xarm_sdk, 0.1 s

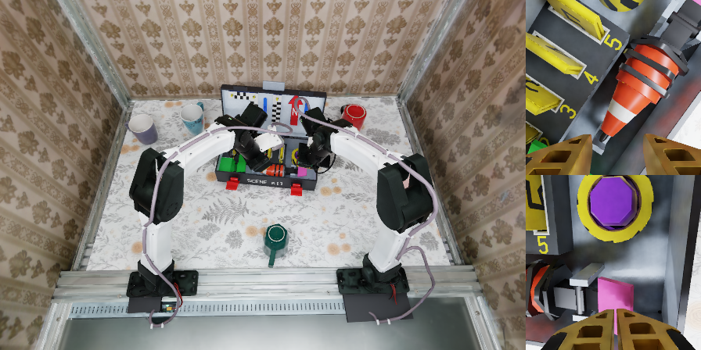R 352 -131 92, 22 17 -96, -11 -97 -20, 0. L 362 15 103, 18 -33 -93, -89 -46 -1, 30. Camera -159 8 901, 51 0 -86, -1 -100 -1
right.set_servo_cartesian([351.5, -131.1, 91.6, -168.3, -11.0, -9.0])
right.set_gripper_position(0)
left.set_servo_cartesian([361.9, 15.1, 102.7, -179.2, -22.2, -62.7])
left.set_gripper_position(277)

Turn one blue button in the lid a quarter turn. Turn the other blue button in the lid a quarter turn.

right.set_gripper_position(5)
left.set_servo_cartesian([367.8, 18.1, 104.8, -178.7, -22.1, -63.0])
left.set_gripper_position(269)
